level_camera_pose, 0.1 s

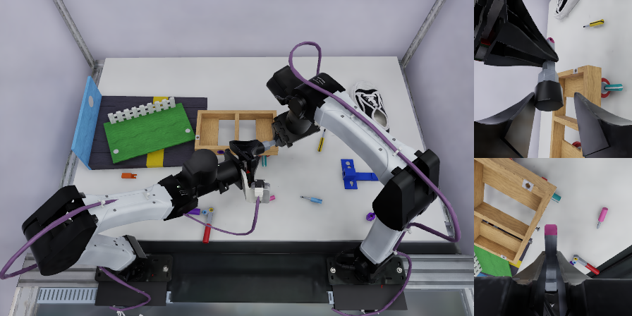R 96 761 472, -1 96 27, 41 25 -88, 12. L 35 762 436, 86 19 47, 6 88 -47, 45. Camera 955, -2 88 48, 100 2 0
R524690368499596527541525412012 L509690359586519547506588453045

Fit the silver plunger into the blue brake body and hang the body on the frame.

R524690368499596527541525412000 L509688359587519546512582444042
